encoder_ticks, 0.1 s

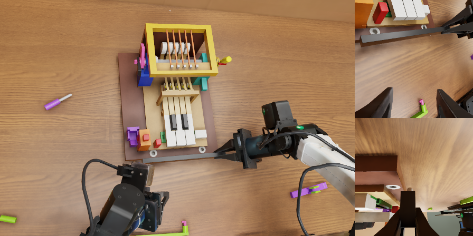R joints 7 99 51 -39 -43 96, 267 -104 64, -3 68 -73, -100 -4 0, 12. L joints -28 37 25 -34 21 -30, 169 87 141, 40 -62 -67, -26 -78 57, 44. Camera 140 206 860, 27 -23 -93, -6 -97 23
2129,3171,2628,1601,1561,3142,12,1729,2469,2329,1665,2282,1704,44

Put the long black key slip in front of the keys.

2130,3193,2658,1597,1537,3145,0,1729,2470,2329,1665,2282,1704,45
